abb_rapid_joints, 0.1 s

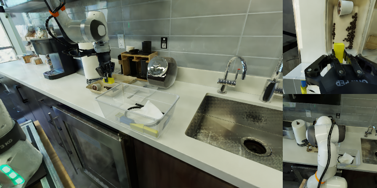R joints 14 19 12 -128 -9 147 107, 488 247 112, 0 0 -100, 96 27 0, 30. Camera 90 -444 407, 61 64 -47, 70 -71 -6
MoveAbsJ [14.4,19.3,12.1,-128.0,-8.9,147.0,107.0], vmax, fine, tool0;
g_MoveTo 30.1;

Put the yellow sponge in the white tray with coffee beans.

MoveAbsJ [17.6,27.2,11.6,-121.0,-11.1,147.4,111.1], vmax, fine, tool0;
g_MoveTo 0.0;
